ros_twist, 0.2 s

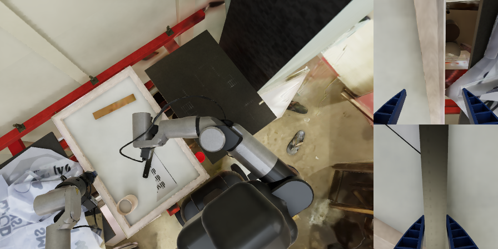R 434 50 37, 2 -2 -100, 74 68 0, 26. L 443 399 81, 20 0 -98, 0 100 0, 70. Camera 251 -8 1088, 13 -9 -99, -58 -82 0

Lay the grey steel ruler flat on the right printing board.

right_twist: {linear: {x: -0.001, y: 0.001, z: 0.078}, angular: {x: 0.14, y: 0.09, z: 0.00}}
right_gripper: {position: 0.000}
left_twist: {linear: {x: 0.000, y: 0.000, z: 0.000}, angular: {x: 0.00, y: 0.00, z: 0.00}}
left_gripper: {position: 0.070}
